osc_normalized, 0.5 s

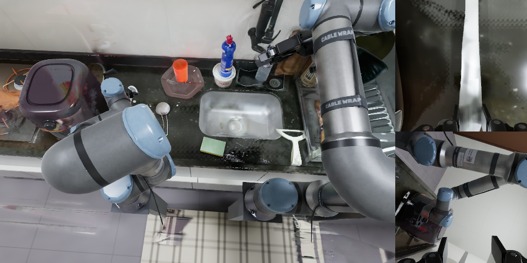R 332 -166 503, -32 91 -26, -44 10 89, 54. L 324 369 44, 1 15 -99, 0 -99 -15, 27. Camera -125 -11 1005, 40 2 -91, 6 -100 0

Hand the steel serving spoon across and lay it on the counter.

[0.000, 0.000, 0.000, 0.000, 0.000, 0.000, -0.24, 0.000, -0.002, 0.001, -0.005, -0.009, -0.004, 0.99]
